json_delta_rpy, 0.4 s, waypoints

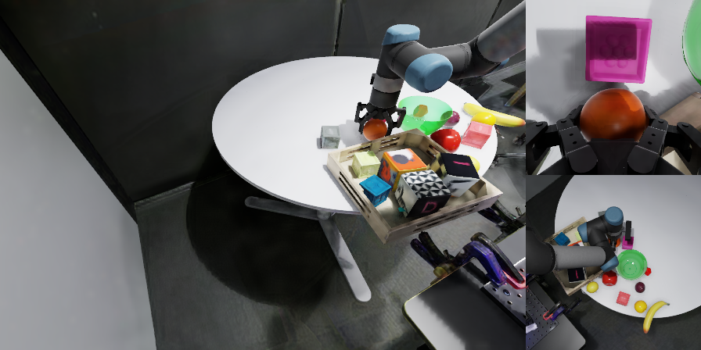R 609 -25 33, 0 0 -100, -71 -71 0, 67. Camera 126 542 548, 66 -23 -71, -41 -91 -8

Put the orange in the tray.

{"arm": {"position": {"x": 0.6, "y": 0.2, "z": 66.4}, "rotation": {"roll": 0.0, "pitch": -0.1, "yaw": 0.0}, "grip": 0.32}}
